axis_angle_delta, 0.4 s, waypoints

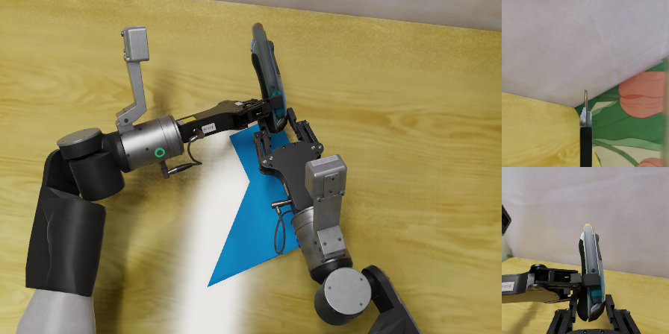R 449 24 128, 90 42 -14, 40 -90 -15, 35. L 474 36 139, 47 -88 -11, -42 -33 85, 17. Camera 163 26 981, 25 3 -97, 12 -99 0

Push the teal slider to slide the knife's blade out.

right position: -0.1 0.0 -0.1; rotation: -0.42 0.68 0.60 0.3; gripper: 0.0
left position: 1.7 0.9 1.0; rotation: 0.66 -0.73 0.16 0.7; gripper: 1.3
